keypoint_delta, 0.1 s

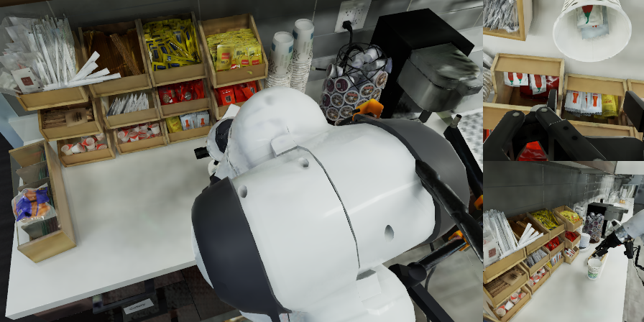R -56 715 589, -13 80 58, -94 8 -32, 70. Camera 904, 0 79 61, 100 -1 0

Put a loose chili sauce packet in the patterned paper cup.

done
